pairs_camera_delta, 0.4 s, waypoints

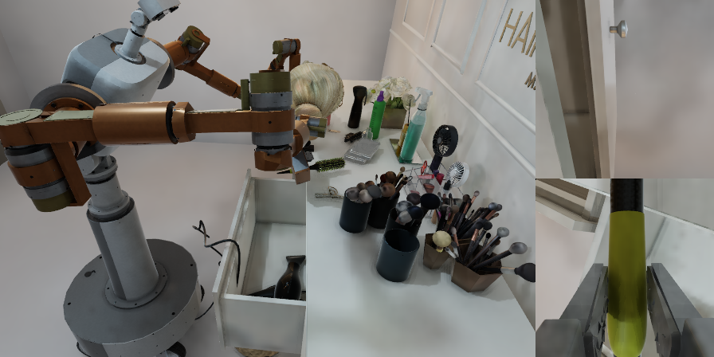R 95 -29 1089, 13 38 91, 27 87 -40, 15. L 103 -272 1416, -1 82 57, -99 -7 9, 84. Camera 643, 0 -83 -56

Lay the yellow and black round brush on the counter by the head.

R: position x=+60 y=-20 z=+29 rotation rx=+1.1 ry=+8.4 rz=+6.4 grip=-15 | L: position x=+0 y=+0 z=+0 rotation rx=+0.0 ry=+0.0 rz=+0.1
